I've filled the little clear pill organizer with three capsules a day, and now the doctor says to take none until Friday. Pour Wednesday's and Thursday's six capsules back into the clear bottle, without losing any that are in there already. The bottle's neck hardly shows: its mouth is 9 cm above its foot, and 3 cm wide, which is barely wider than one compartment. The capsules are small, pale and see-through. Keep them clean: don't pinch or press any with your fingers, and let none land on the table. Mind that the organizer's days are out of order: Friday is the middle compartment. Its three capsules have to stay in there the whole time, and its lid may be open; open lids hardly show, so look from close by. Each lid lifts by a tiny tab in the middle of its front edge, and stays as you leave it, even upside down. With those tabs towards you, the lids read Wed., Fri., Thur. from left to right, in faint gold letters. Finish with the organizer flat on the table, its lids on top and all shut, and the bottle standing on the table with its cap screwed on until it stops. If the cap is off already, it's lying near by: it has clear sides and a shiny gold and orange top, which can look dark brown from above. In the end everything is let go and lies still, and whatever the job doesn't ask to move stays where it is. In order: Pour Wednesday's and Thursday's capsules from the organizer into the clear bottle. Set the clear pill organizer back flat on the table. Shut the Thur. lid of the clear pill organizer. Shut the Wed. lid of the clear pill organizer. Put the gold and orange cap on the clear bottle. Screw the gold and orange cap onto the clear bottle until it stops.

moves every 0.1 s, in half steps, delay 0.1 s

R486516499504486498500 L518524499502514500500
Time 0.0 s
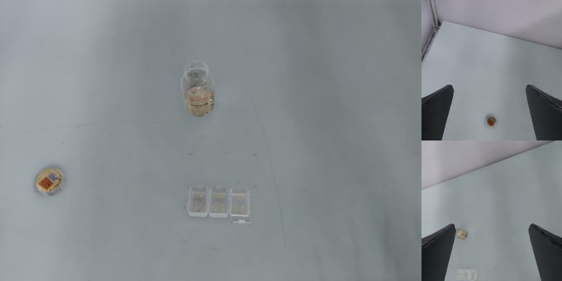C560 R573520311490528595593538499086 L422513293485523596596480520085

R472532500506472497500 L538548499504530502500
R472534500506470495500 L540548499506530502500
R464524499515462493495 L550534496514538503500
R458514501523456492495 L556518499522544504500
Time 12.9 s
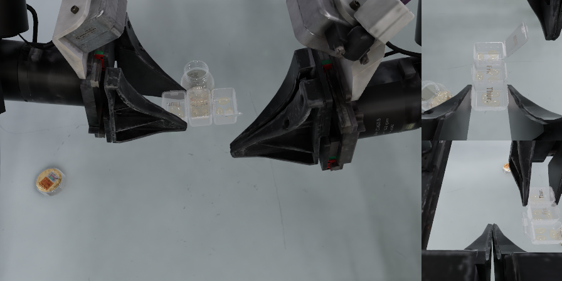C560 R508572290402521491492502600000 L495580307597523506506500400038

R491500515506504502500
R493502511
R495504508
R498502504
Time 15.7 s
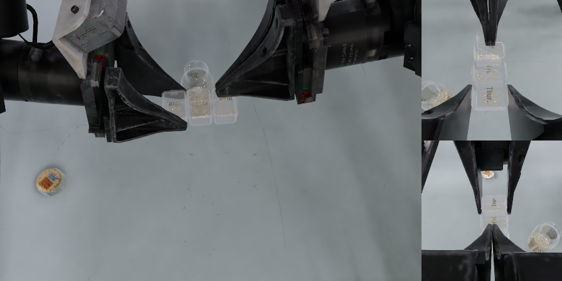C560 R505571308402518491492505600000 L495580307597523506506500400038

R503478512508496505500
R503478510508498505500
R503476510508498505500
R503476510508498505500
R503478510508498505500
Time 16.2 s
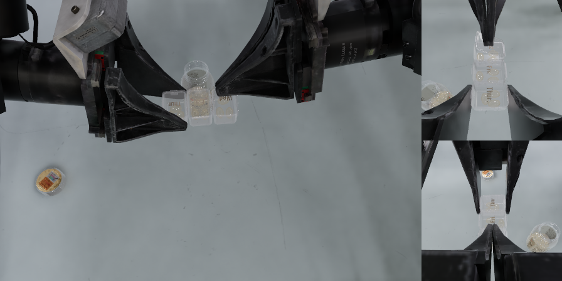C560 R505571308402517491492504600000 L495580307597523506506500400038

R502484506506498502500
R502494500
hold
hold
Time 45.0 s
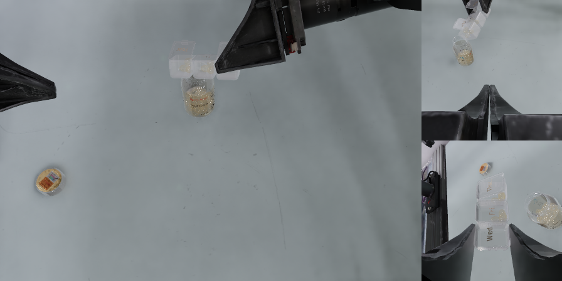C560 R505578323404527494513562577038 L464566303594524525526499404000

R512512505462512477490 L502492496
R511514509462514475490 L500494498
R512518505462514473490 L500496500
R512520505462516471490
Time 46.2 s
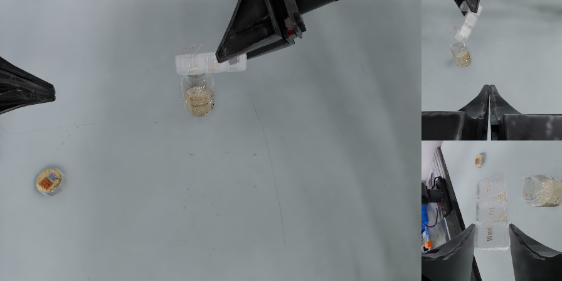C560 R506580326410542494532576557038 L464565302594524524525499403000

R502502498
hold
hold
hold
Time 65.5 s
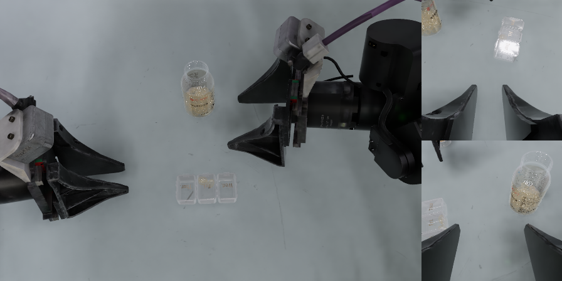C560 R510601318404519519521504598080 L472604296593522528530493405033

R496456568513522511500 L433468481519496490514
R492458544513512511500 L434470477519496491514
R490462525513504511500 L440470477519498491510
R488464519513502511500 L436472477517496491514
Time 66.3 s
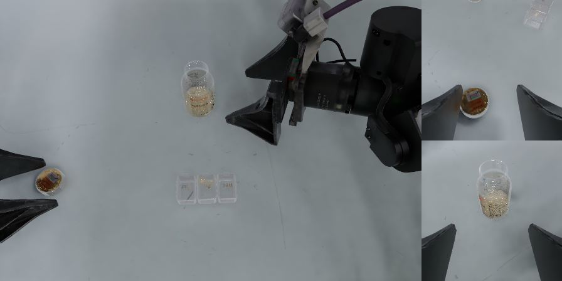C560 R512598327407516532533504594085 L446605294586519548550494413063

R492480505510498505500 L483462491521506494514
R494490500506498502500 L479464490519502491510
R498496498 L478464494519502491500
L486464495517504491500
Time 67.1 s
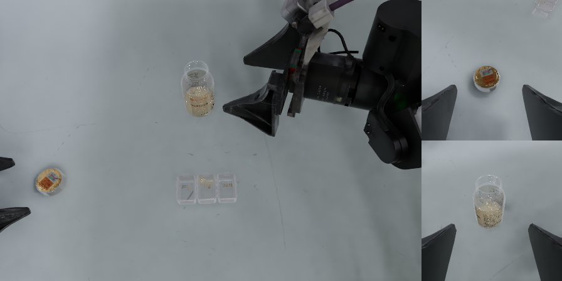C560 R511595329406512533533500594085 L437604293584519551553497415077

R500504496 L496466504515502489500
R500504496 L502466502515502489500
R500504496 L506464504517502489500
R500504496 L505464506517502489500
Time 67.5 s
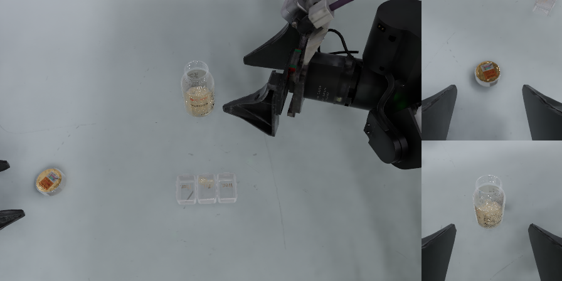C560 R511595329406512533533500594085 L436605292584519551553497415077

R500504498 L505464508517500489500
R500504498 L505464508515500489500
R500504498 L503468510515500491500
R500504498 L503472508513500493500
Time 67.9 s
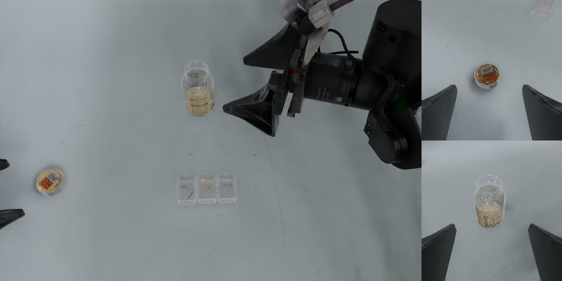C560 R511595328406512533533500594085 L436603292584516551552498415077

R500504498 L502478506510500495500
R500504498 L502486504506500498500
L500494500
hold
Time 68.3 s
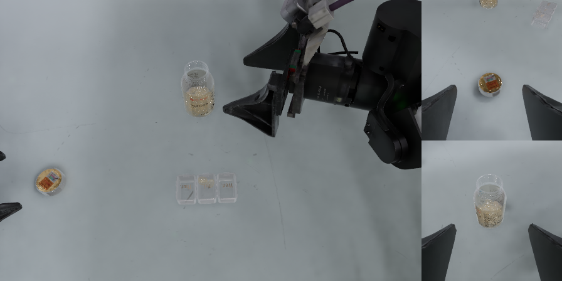C560 R511595328406512533533500594085 L436600293585511552552501415077

L502504496
L502506496
L502506496
L500504498
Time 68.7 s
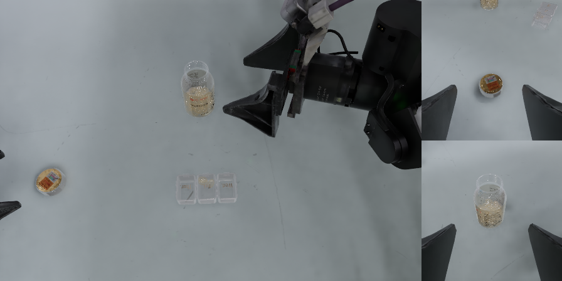C560 R511595328406512533533500594085 L436600294585511552552501415077

L500504496
L500504498
L500504498
L500504498
L500504498
L500504498
L500504498
L500504498
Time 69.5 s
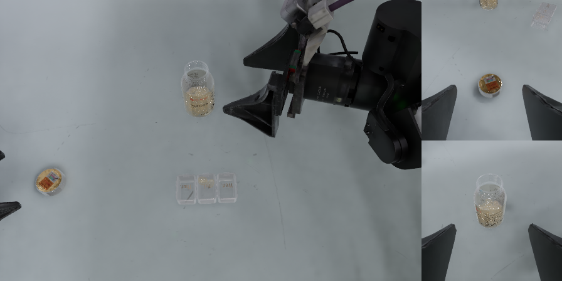C560 R511595328406512533533500594085 L436600293585511552552500415077

L500504500
L500504500
R482516505 L511526507500500504500
R463534509498500496500 L525546516498500506500
R447546516 L532556523497500510500
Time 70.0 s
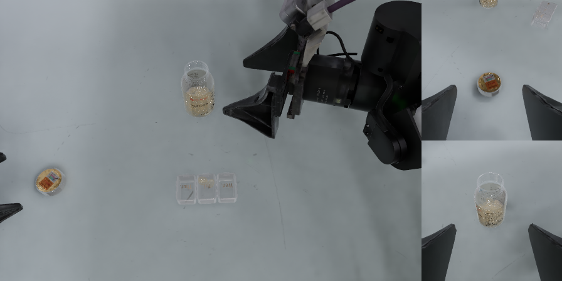C560 R510597327406513532532502595085 L438602292585511552553499415077

R437538529502502494500 L529548542501500514500
R442518541508506497500 L518534554501496518500
R450508546512506499500 L514522549499494518500
R461500541510508499500 L512508545498494520495
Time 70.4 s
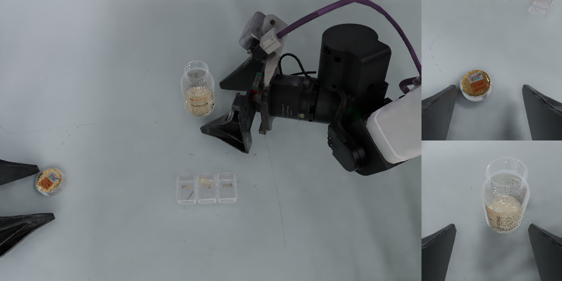C560 R501607327406518529530505595085 L444610294585518549550497414077

R467498537510506501500 L513506537497494518495
R471488536510506501500 L508504527497496514487
R471484534510506503500 L500498524501496510490
R479484530510506503490 L494494522503496506484
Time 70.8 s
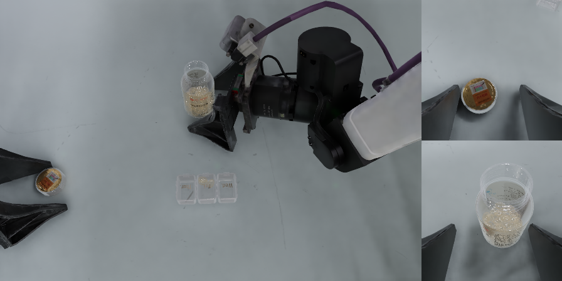C560 R497610330406519529531504595085 L447612296583526549551498414067

R486484525508504503490 L494492520504496504490
R490482523508504503492 L497492518504498502493
R492476523508504503500 L497492518
R492476523510504505500 L497492516
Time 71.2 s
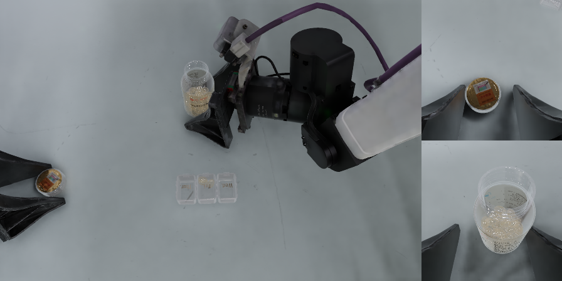C560 R495611330407520530531504595075 L446612297583527550552498415055

R492476523508504503500 L497492516
R492478519508504503491 L499494510
R495484514506502502491 L500494506
R498492504504502502494
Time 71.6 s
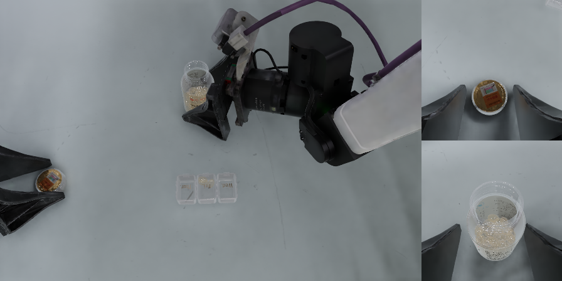C560 R494609333407518531532501595070 L446612299582527551553499415055

R500494502
R500494500
R500496500
R500498498500498500460 L502500498500500500460
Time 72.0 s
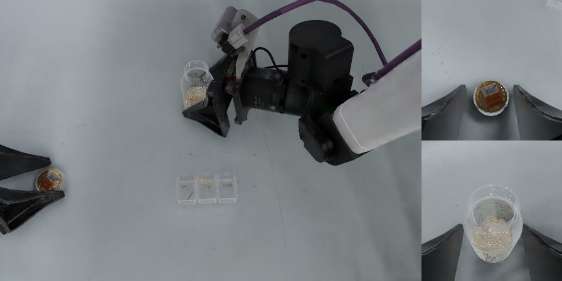C560 R494608333407517532533500594067 L446612299582527551553500415055

R500500498500500500460 L502500498500500500460
R500500498500500500460 L502500498500500500460
R500500498500500500460 L502500498500500500462
R500500498498500500460 L502500496498500500462
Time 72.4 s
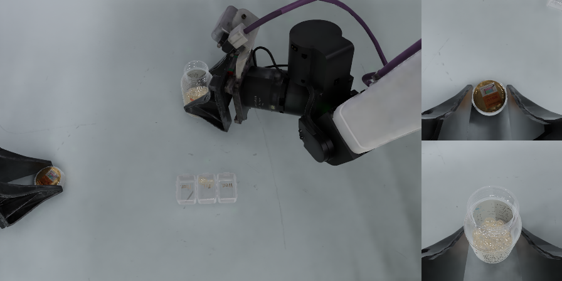C560 R494608333407517532533500594050 L446611299582527551553500415039

R500500498498500500460 L502502496498500500462
L500472496500500498490
L500442496504502496490
L500428496504502494490
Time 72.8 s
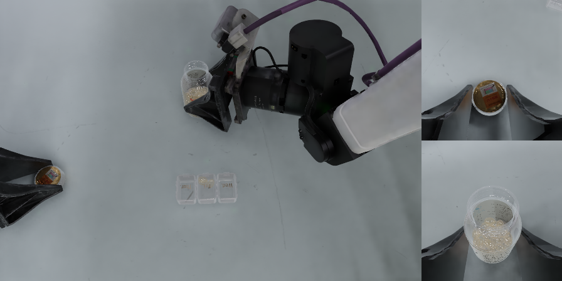C560 R494608333407517532533500594050 L446610299582526551553501415039

L500418496505502492490
L503420492499504490490
L503430488495504490490
L503424488497504488490
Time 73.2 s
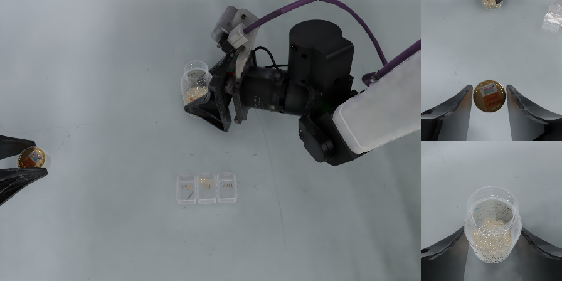C560 R494608333407517532533500594050 L446597300582523552552509415039

L503422488495504488490
L503432488495504488490
L512430497495504488490
L522434502497504488490
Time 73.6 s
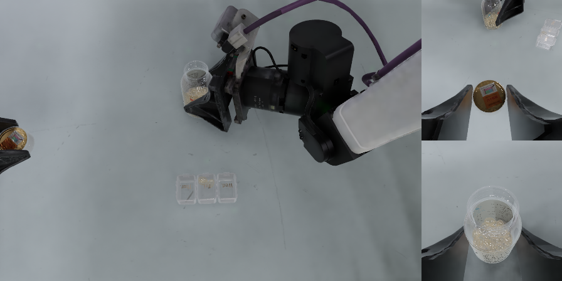C560 R494608333407517532533500594050 L446584300583519552551511415039

L547454518495504488490
L565468533499504490490
L551482536500500494490
L546496548500494496490
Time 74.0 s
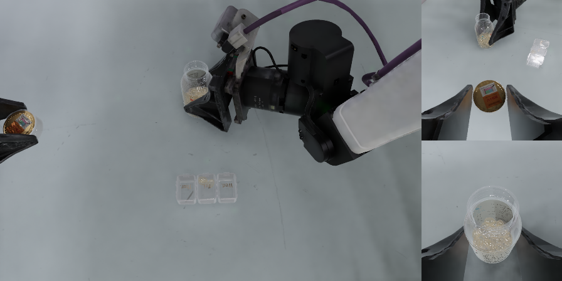C560 R494608333407517532533500594050 L454577301587515547546508412039

L546504556498490496490
L544508552498490498490
L552506556500490498490
L551496564506488498490
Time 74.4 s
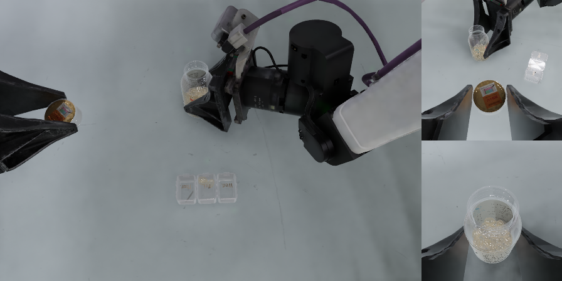C560 R494608333407517532533500594050 L464578305588514545545506411039

L543492562508488499490
L549494564508488499490
L551494568508488497490
L545492564508490497490
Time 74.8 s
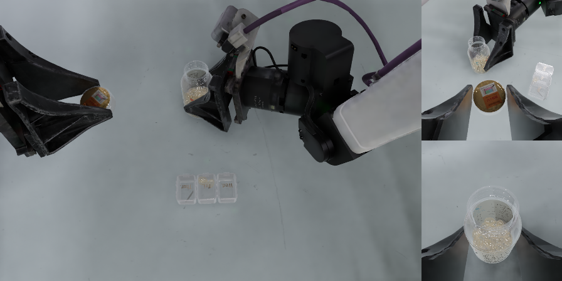C560 R494608333407517532533500594050 L473578311588514546545506411039

L551496564508490497490
L553496565506488497490
L547492560508490499490
L553494561506490498490
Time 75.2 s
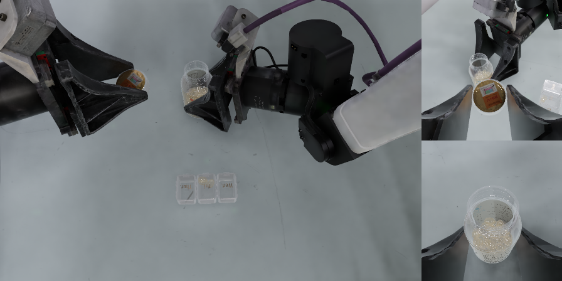C560 R494608333407517532533501594050 L483578317588512545545507411039

L549496560506488498490
L545498558506490497490
L542506554506490498490
L532510549504490498490
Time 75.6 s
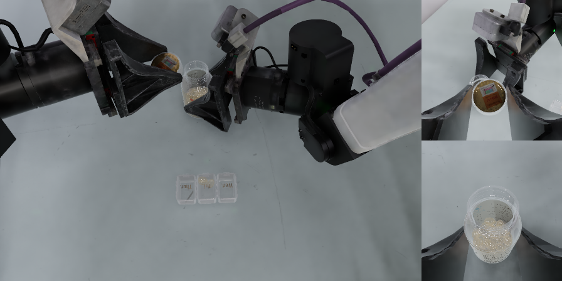C560 R494608333407517532533501594050 L492578323588511546545509411039

L526508544506490498490
L523506540506492498490
L513510533506492498490
L504512528504492498490
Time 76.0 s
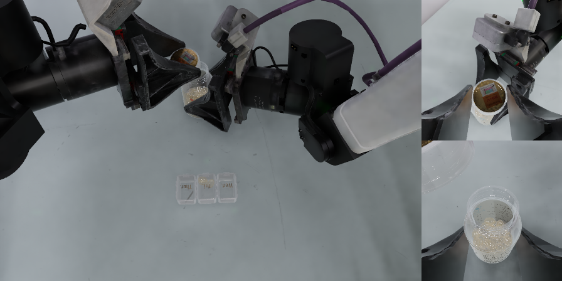C560 R494608333407517532533501594050 L497580326588510546546509411039

L498516522504492498490
L498518520504492498490
L498520520504492498490
L497522516504494498490
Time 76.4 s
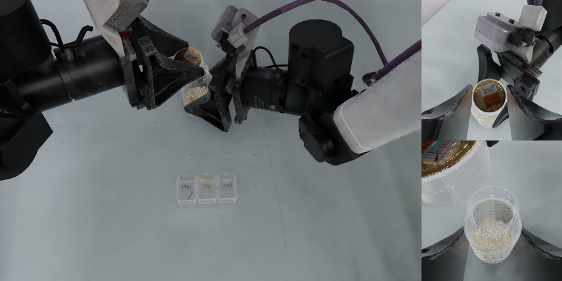C560 R494608333407517532533501594050 L497581327588510547546509412039

L497520514502494498490
L497514512502494500490
L495512512502494500490
L495514512500494500490
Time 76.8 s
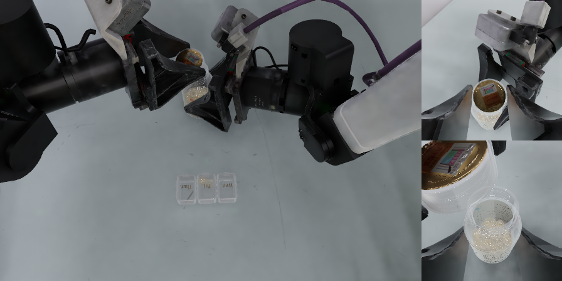C560 R494608333407517532533501594050 L498582328588509547546510412039

L495514510
L495514510
L495510508
L498504504
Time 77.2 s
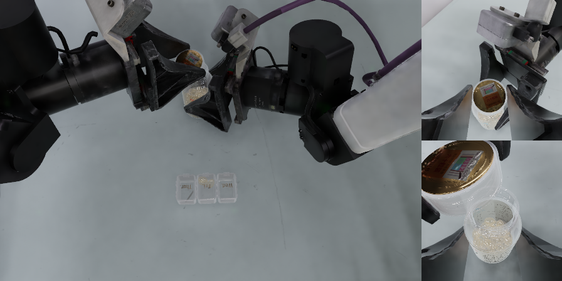C560 R494608333407517532533501594050 L497584329587509548548510413039

hold
hold
hold
hold
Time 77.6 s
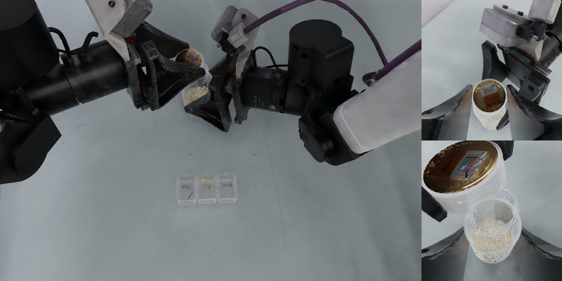C560 R494608333407517532533501594050 L497584329587508549548510413039

L498510498
L498516500
L498524500
L498528500
L496528498
L494526498
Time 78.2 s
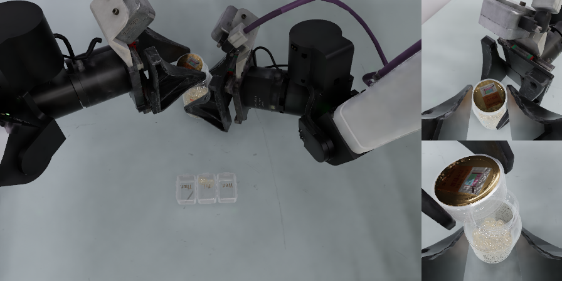C560 R494608333407517532533501594050 L497587330587509549548510413039

L498516502
L501510508
L503504512
L505504514
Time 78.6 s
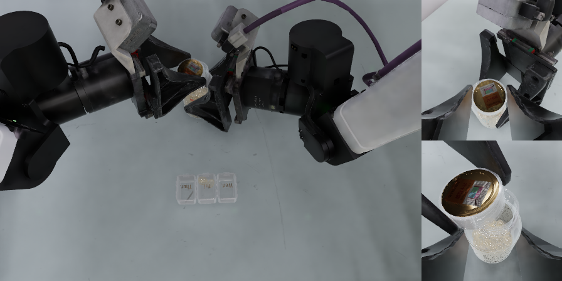C560 R494608333407517532533501594050 L497589330587508549548511413039

L509504519
L509502519
L511504517491500507490
L509506513483500511490
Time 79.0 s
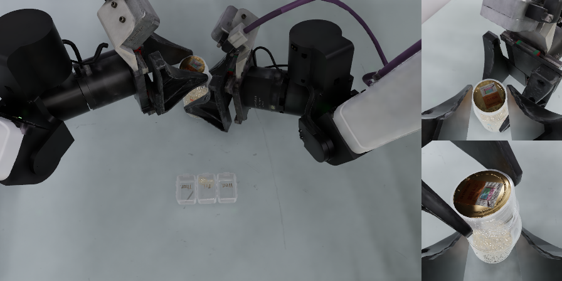C560 R494608333407517532533501594050 L498589331587508549548511413039

L509508511477500516490
L507508507472500518490
L504512502472500520490
R498502496 L502516498474500520490
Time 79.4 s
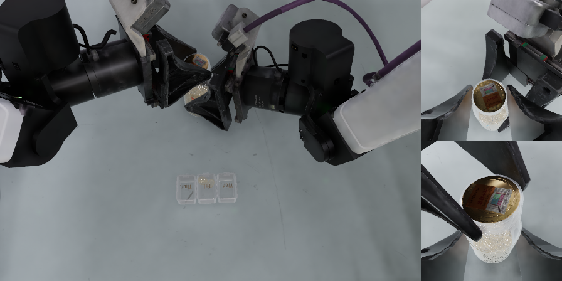C560 R495608334408517534535500594050 L499590333586516548548504412039

R498502494 L502514496483500517490
R498500494 L500512494489500513490
R498500494 L500510494495500512490
R498500494 L500510494495500510490
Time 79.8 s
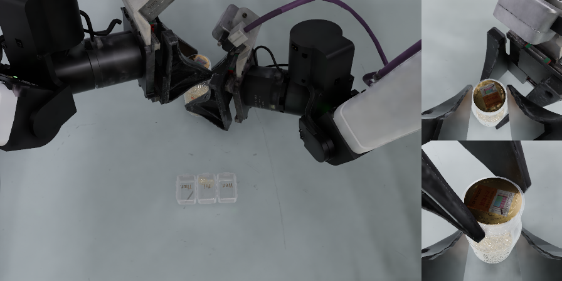C560 R495608334408517534535500594050 L499590334586522546548500412039

R498500494 L500510494495500510490
R498500496 L500510494495500508490
R498500494 L500510494495500508490
R498500496 L500508494496500506490
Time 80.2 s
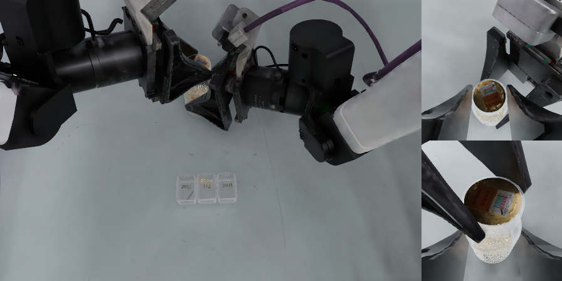C560 R495608334408517534535500594050 L500590334585523546548500412039

R498500496 L500510494496500506490
R498500496 L498510494
R498502496 L498508496
R498500496 L498508496
